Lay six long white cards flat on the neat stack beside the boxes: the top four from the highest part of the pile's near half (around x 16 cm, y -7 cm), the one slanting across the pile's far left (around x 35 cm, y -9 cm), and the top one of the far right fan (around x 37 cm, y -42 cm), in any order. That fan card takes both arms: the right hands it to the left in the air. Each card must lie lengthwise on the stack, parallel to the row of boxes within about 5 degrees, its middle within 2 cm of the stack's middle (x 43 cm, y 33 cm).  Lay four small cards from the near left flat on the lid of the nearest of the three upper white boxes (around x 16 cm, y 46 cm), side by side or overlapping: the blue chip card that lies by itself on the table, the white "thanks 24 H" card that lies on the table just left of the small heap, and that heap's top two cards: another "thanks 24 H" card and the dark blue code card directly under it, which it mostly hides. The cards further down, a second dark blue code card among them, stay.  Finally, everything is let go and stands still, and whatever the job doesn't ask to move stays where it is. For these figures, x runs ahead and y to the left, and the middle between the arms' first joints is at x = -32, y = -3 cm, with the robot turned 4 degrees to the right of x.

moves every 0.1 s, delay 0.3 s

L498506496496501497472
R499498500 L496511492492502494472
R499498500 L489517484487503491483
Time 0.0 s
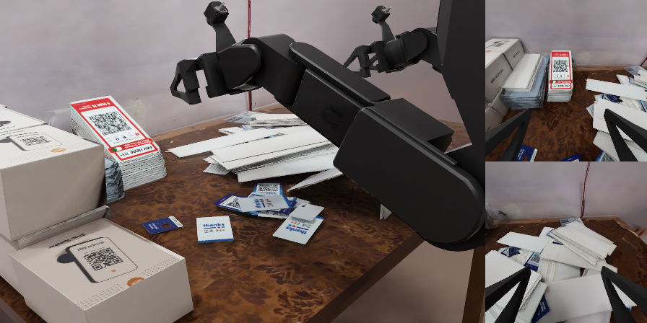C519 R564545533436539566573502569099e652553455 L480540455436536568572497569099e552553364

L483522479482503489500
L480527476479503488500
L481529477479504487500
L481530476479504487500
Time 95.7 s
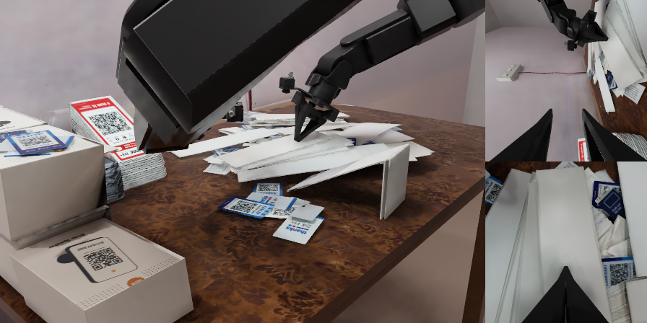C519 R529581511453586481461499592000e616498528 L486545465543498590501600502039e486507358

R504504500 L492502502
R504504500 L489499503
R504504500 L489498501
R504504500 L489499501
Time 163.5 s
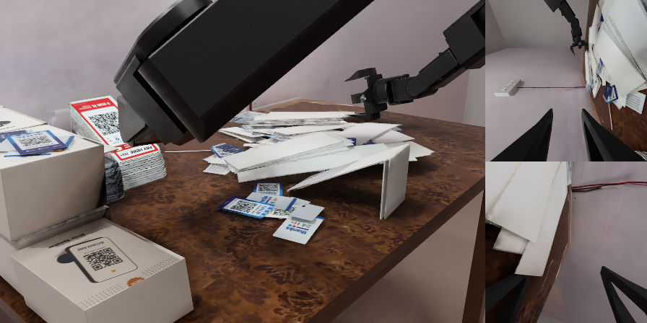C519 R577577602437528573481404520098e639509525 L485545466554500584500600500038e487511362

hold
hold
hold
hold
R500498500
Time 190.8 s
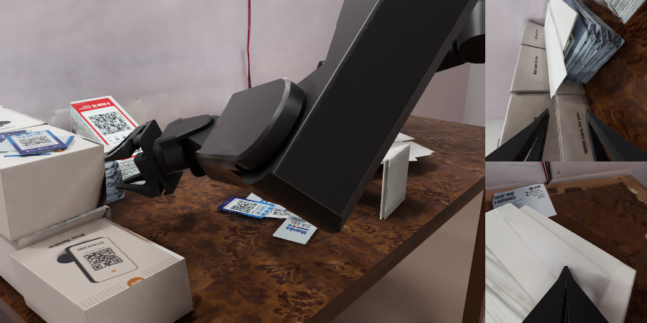C519 R554585588453566558578501562000e630516521 L448570428414548516550584521048e507529348

R501503498 L493492505510482474500
R501503498 L493495504510482473500
R501503498 L492499501508482473500
R501503498 L489503498507481473500
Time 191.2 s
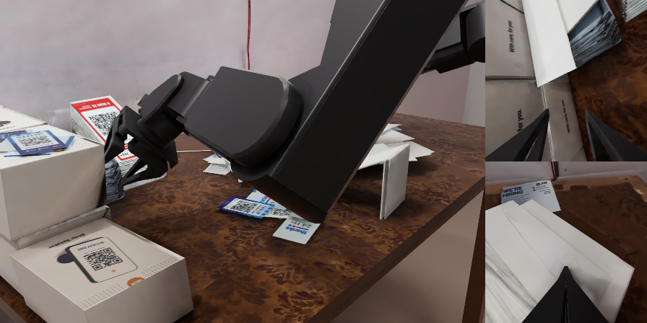C519 R554585587451566557577501564000e633516521 L447569428433574505569559542048e506529351

R501503498 L489508501506484476500
R501502498 L489511503505486480500
R501503498 L493511503503490485500
R501503498 L496510503503493489500
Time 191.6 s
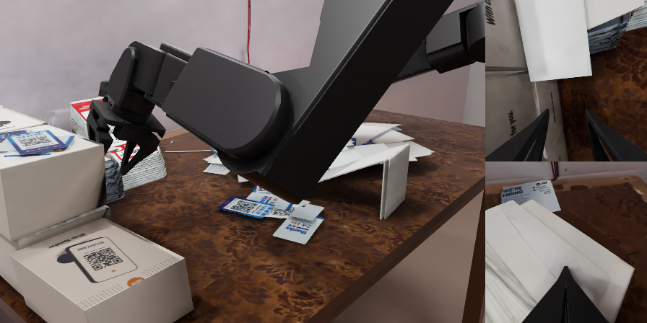C519 R554585587451566557577501564000e633516521 L445569428466594502572525564048e503529359

R501503498 L499506503502496493500
R501503498 L499504503501498496500e495496503
R501503498 L500502504502499498500e495496502
R501503498 L498501501
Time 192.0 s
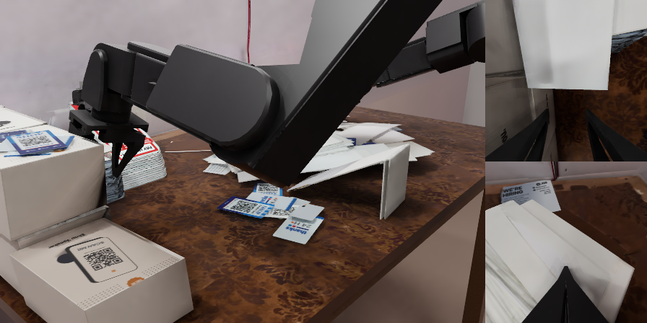C519 R554585587451566557577501564000e633516521 L444571428476597501570517570048e501528362

R501503498 L497500499
R501503498 L498501500
R501502498
R501503498
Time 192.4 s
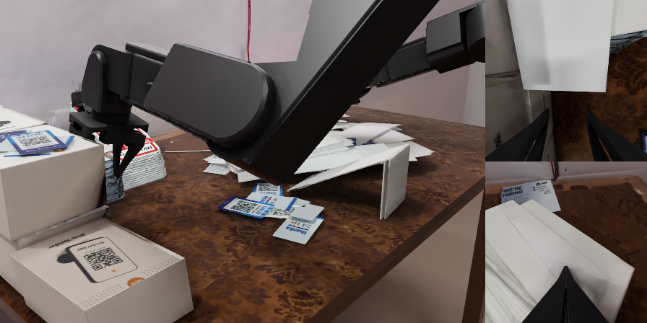C519 R554585587451566557577501564000e633516521 L444571429477597502570515570048e501528363

R501503498
R501503498
R501503498
R501503498
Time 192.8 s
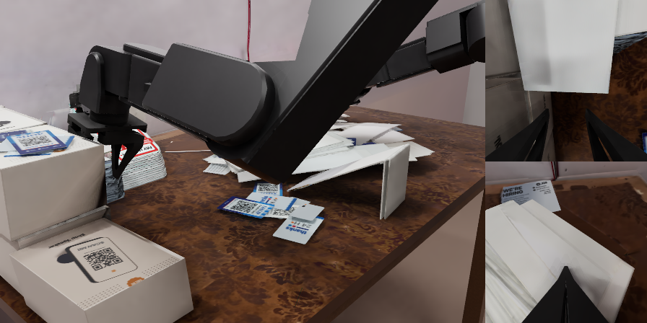C519 R554585587451566557577501564000e633516521 L444572429478597502569514571048e500528363

R501503498
R503503499500497498500 L498505504
R506503501500494498500 L495510507
R508504502501492498500 L492510511
R511504503501491498500 L491508515
R512504504500493497500 L488504516e486487518
R512505505500494497500 L486501514e485485517
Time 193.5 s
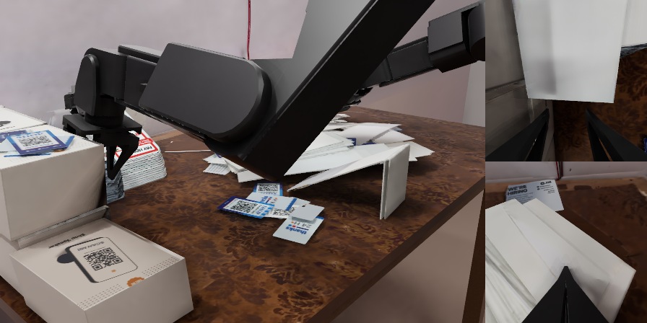C519 R555585587446566553571502570000e635515522 L441573430478597503569514571048e499526365

R511505506501497497500 L486501511
R510505506501500496500 L484502508
R510499506501501496500 L486503511
R510494505501501497500 L489504515
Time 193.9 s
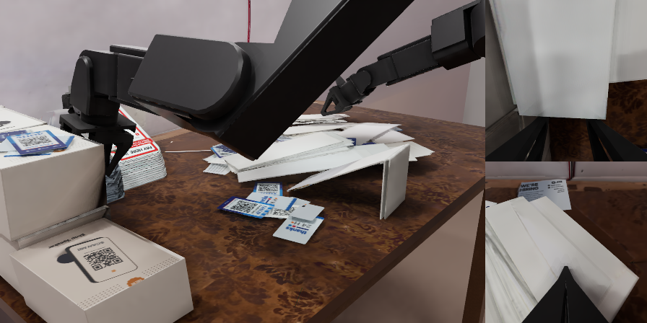C519 R555585586440565547564503577000e636513523 L434573437478597504569513571048e494522373

R509483505 L488504515
R506474505 L487503514
R502464504501499500540 L489503511
R496455503502498502540 L491504510
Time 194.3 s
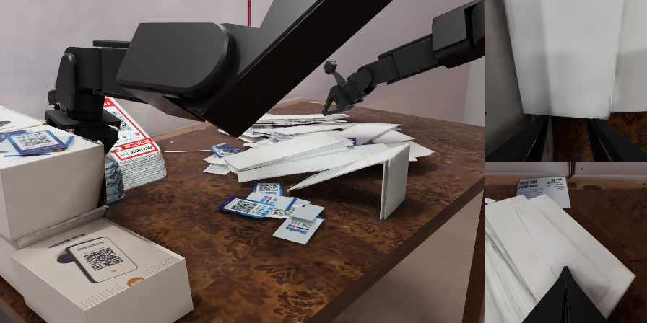C519 R558584586444568547565501576000e639512523 L429573442478597504569513571048e491518379

R501448497501494502540 L496504506e494489512
R510449490498492500540 L500504502e496493506
R513455495500493500540 L501504501
R505461499502495501540 L502505501
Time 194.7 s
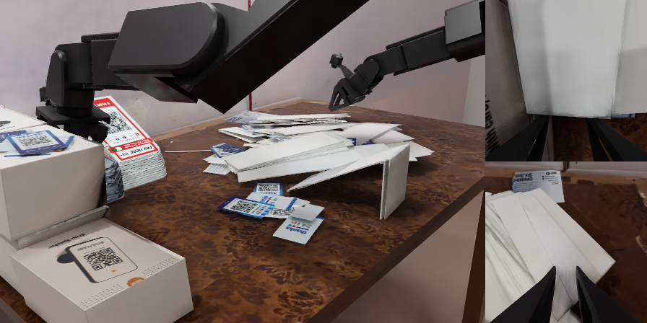C519 R563578583447573543563500578041e647509525 L425572446479598503569513571049e488514386

R494471500502497503528e508494501 L502505501
R487477501502498505514e502499500 L502505501
R489482505502499504500 L502505501
R488482506502499504500 L501504501
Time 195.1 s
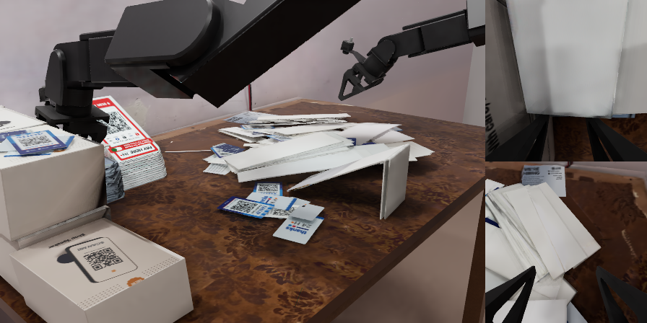C519 R570570580448577537558499581095e657504526 L425572446479598503569513571049e487513386

R488481507503500504500 L502505501
R488481507503500504500 L501505501
R490485505502500503500 L501504501
R491486504502499503500 L502505501
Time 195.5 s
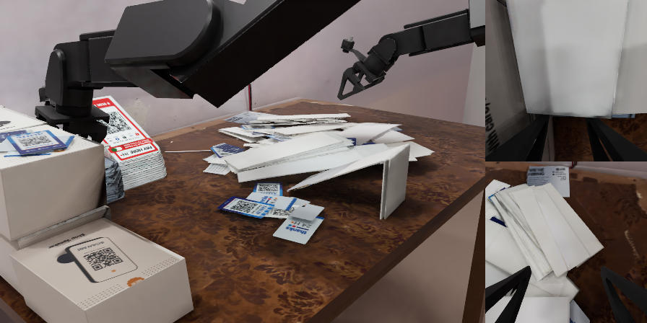C519 R571570580448577537558500582098e657504525 L425572446479598503569513571049e487513386

R493489503 L501504501
R497495502 L502505501
L501505501
L502505501
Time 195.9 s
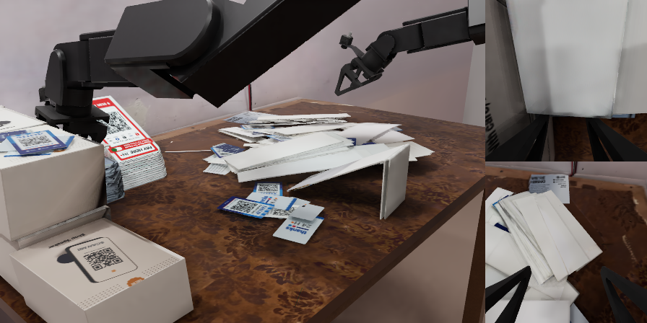C519 R568566581446575538557500582098e657504525 L425572446479598503569513571049e487513386

L501504501
L501504501
L501505501
L501505501
L509498499500499501500
L516492497501498503500
L518472499508502510500
L514456497515505516500
L509446496517505519500
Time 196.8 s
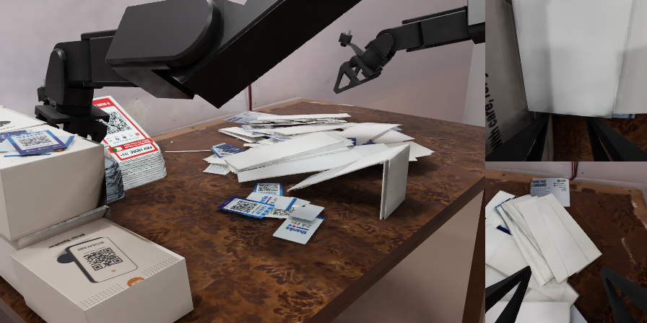C519 R568566581446575538557500582098e657503526 L427571445478598502566514573049e489515382

L510446499516505518500
L512461503511505513500
L510473502508504509500e503500480
L505486499504502505500e500497487
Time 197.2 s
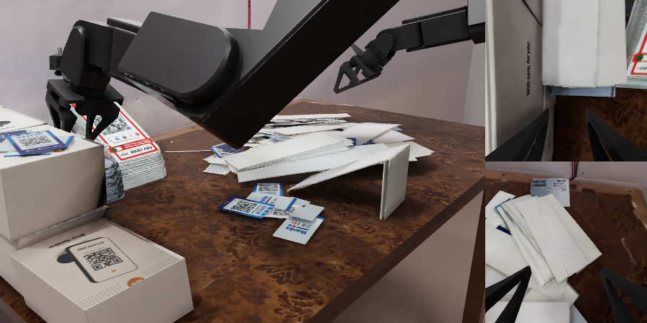C519 R568566581446575538557500582098e657503526 L430556443459589520566514574049e493520369

L503494496
L505500500
L506501502
L506501501
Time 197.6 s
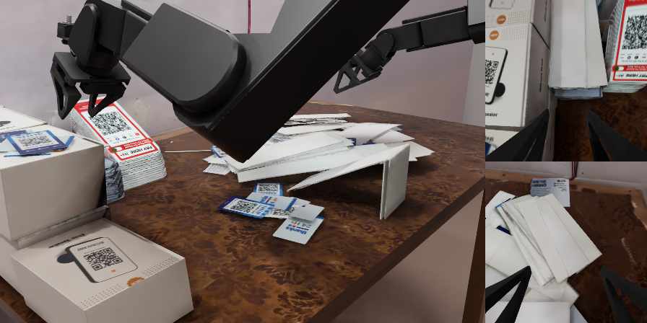C519 R568566581446575538557500582098e657503526 L431549443453584527566513574049e494520363

L504501501
L502501500
hold
hold
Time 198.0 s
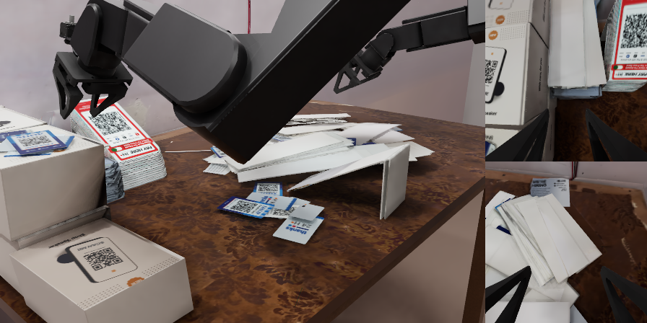C519 R568566581446575538557500582098e657503526 L433550443453584528567513573049e494521363

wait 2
L499503513503496501460
L497507525506492503460
L498516551510488503464
L495522564513484504485
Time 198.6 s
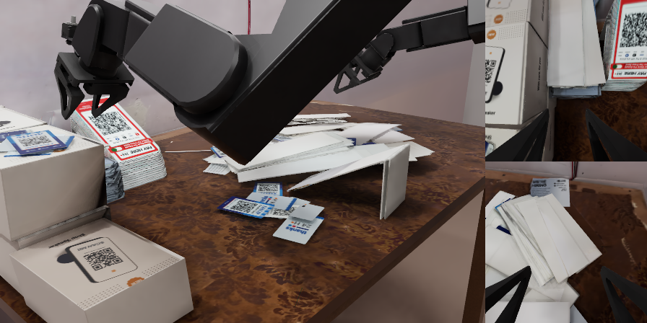C519 R568566581446575538557500582098e657503526 L432549443450582527565514575036e495522366

L495523567513483503500
L496525560511483503500
L492526541507488502500
L492528527503492499500
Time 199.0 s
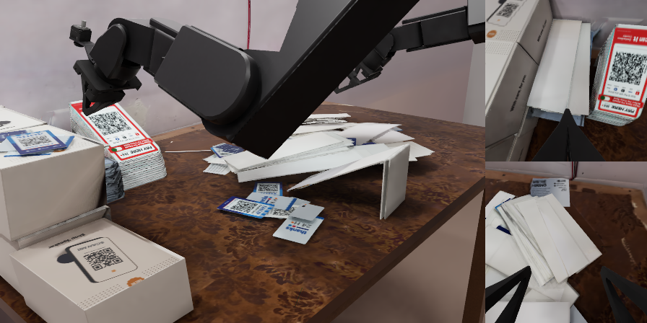C519 R568566581446575538557500582098e657503526 L430554469435569531545503589000e500527387

L485528509501494499500
L485529504500496499500
L488525501
L491522500499499497500
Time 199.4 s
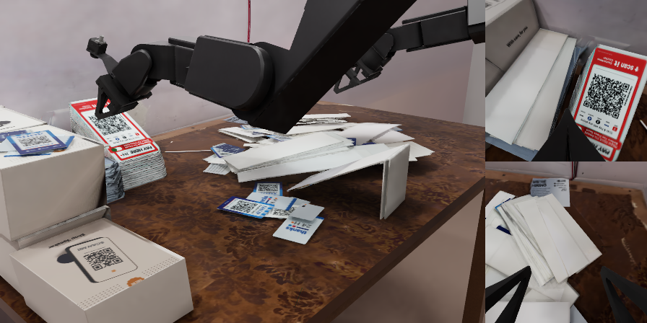C519 R568566581446575538557500582098e657503526 L426562480428563529537499593000e503527403

L488512495
L487506491500499497500
L486503489
L481501485
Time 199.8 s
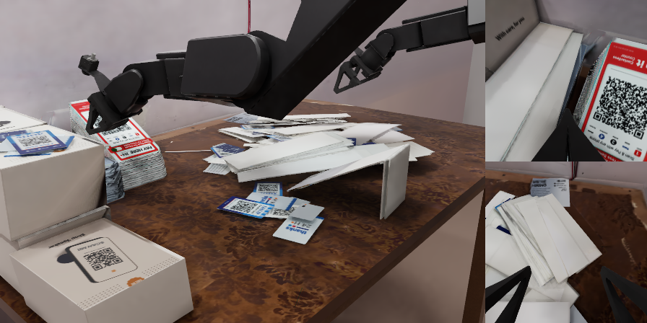C519 R568566581446575538557500582098e657503526 L423568480429564529538500593000e502524406

L480500484500497499500
L481501485500497499500
L484502486
L484503485
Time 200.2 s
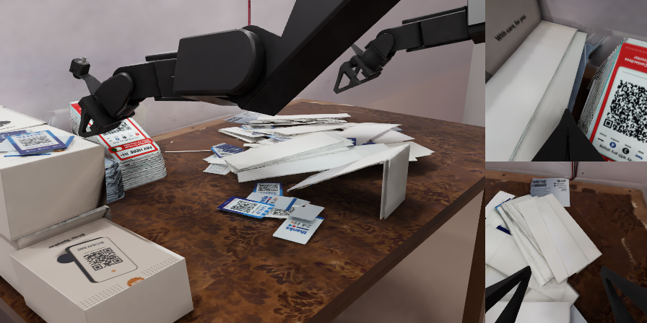C519 R568566581446575538557500582098e657503526 L419568477429564529538499593000e500523405

L488503487
L492503490499498498500
L496503494
L496502495
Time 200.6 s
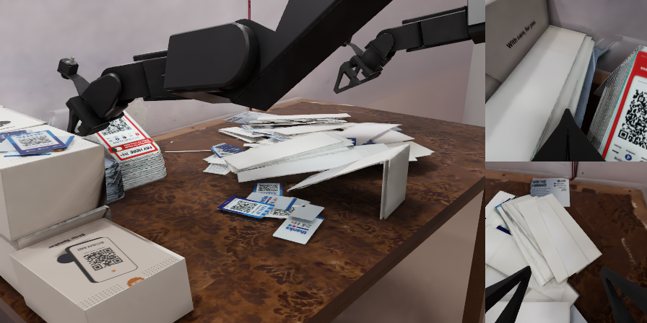C519 R568566581446575538557500582098e657503526 L415567474429564529537499593000e498521404

L496502495
L496501495
L497502496
L497502496
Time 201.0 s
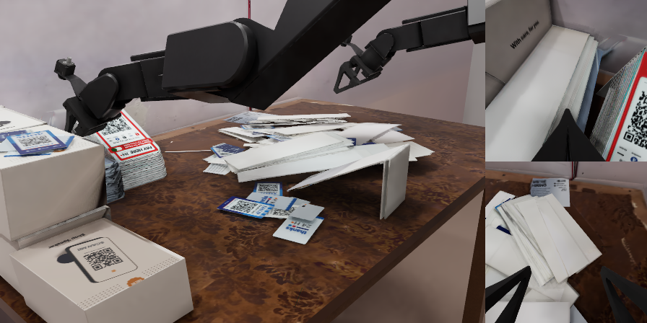C519 R568566581446575538557500582098e657503526 L414568474429564529537500593000e498521404

L499502498
L500502498
L500502499
hold
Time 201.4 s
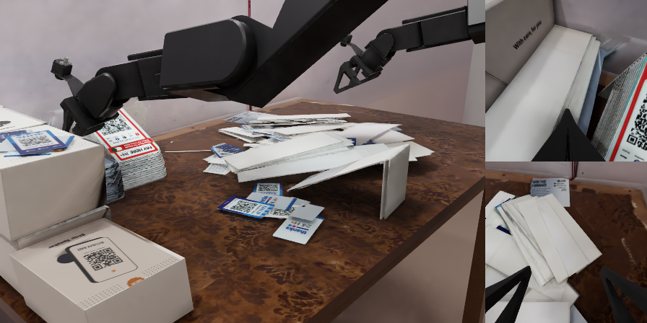C519 R568566581446575538557500582098e657503526 L413568473429564528536499593000e497520404

L500502499
L501502499
hold
L506498503
L510496507
L518493514
L526493521
L528491526502503502500
L528490529502504502500
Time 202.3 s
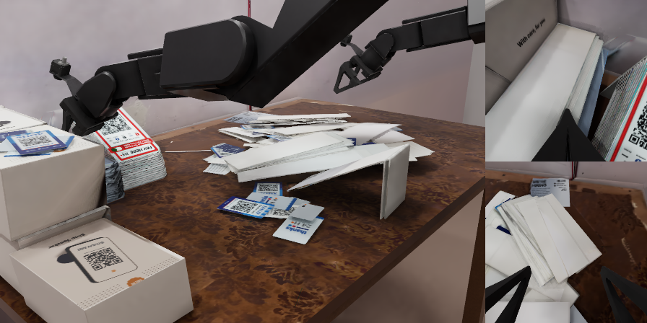C519 R568566581446575538557500582098e657503526 L415568472429566525533499594000e499522404

L517488522502504503500
L509490515502503503500
L506492510501502502500
L506494510501502502500
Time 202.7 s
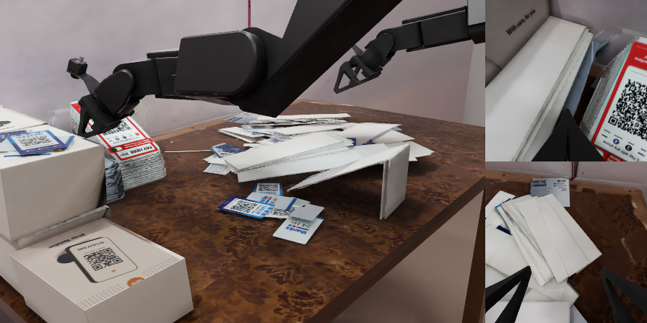C519 R568566581446575538557500582098e657503526 L421567477430566526534499594000e501524405

L506493510501502502500
L506494510501502502500
L506495509501502502500
L505498506
